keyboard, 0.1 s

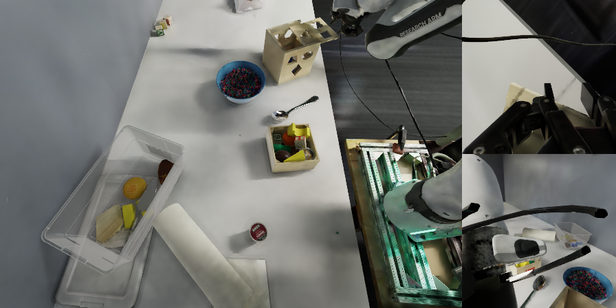R 367 485 753, 2 78 62, 61 48 -63, 36. Camera 627, -2 89 45, 100 2 0

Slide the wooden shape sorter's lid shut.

> a2 s1 x1
